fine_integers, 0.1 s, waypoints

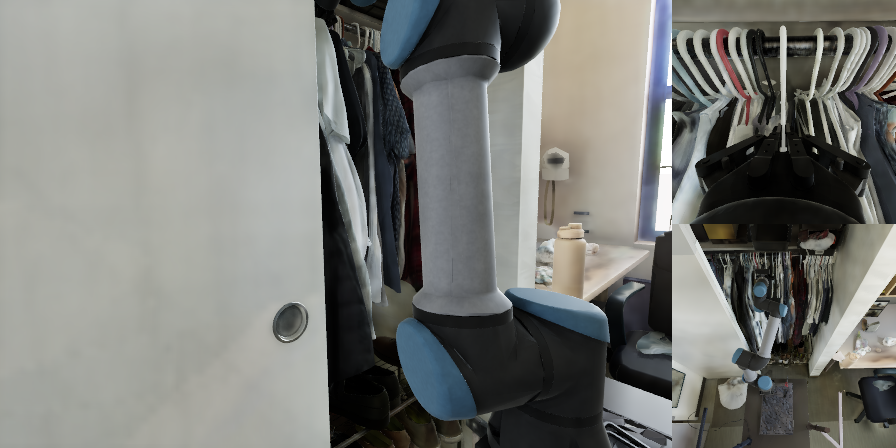R 645 -36 826, 90 -5 -43, -5 -100 0, 5. Camera -166 480 403, 80 -59 -11, -60 -80 -3
64542,-3611,82561,26294,-667,16654,466

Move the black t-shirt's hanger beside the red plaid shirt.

64428,-3596,84071,26304,-567,16692,0
